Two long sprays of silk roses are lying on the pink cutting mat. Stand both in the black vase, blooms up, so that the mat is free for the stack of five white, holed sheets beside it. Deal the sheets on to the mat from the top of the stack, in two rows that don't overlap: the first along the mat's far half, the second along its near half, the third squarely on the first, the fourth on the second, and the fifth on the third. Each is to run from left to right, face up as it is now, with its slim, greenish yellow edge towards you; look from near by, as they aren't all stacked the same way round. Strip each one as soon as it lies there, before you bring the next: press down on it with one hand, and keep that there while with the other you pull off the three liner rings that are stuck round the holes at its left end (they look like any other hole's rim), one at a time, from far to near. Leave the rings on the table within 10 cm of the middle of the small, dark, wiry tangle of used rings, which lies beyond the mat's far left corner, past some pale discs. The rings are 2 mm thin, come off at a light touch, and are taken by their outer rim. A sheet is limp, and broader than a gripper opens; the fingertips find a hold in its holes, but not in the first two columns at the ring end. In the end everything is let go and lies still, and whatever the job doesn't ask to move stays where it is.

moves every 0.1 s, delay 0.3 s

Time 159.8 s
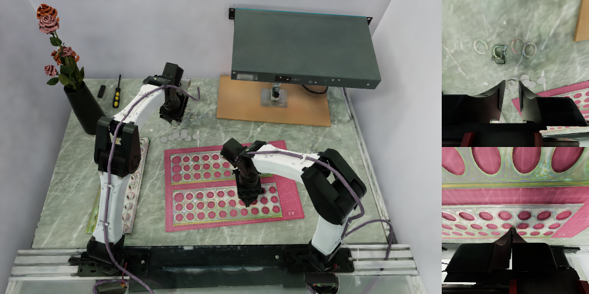C558 R526740339500600501600500508000 L461732421508592538597502475030

R505504495 L507488519508501496490
R505503495 L507484517508501496490
R505503495 L508484515507501496515
R505503495 L507484514506501497515
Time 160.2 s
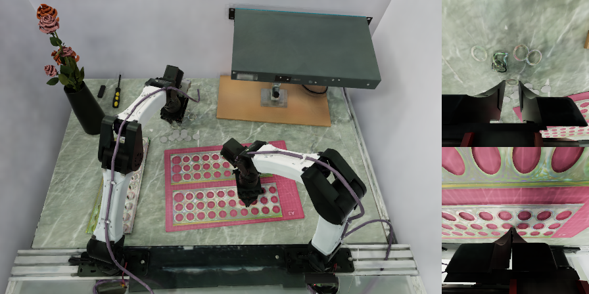C558 R526740339500600501600500508000 L460736423508592537597502475030

R505503495 L507485513506501497513
R505503495 L507485513506501497500
R505503495 L506487510505501497500
R505503495 L505490507504500498500
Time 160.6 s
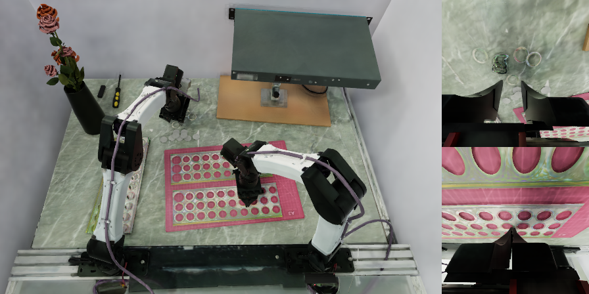C558 R526740339500600501600500508000 L461736424508592539597502475043

R505503495 L503492505503500498500
R505503495 L502484497501500499500
R505503495 L502475490
R505503495 L502474475497500501500
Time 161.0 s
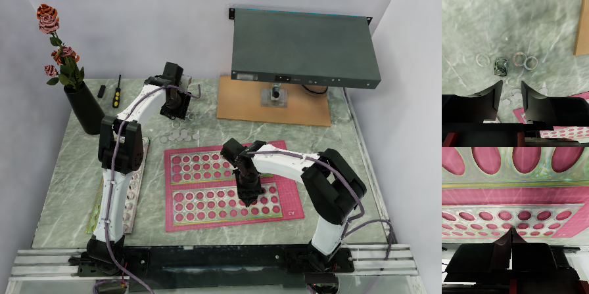C558 R526740339500600501600500508000 L462734426510590542597501474044

R505503495 L503473460495501502500
R505503495 L502474459495500502500
R505503495 L503482452493500502500
R505503495 L505491449492500503500
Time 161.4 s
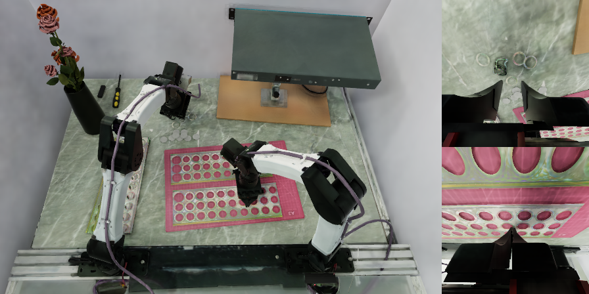C558 R526740339500600501600500508000 L462732425510590541597501474044

R505503495 L503500441489500504500
R505503495 L501500452491499504500
R505503495 L501497453492499503500
R505503495 L500495452492499503500
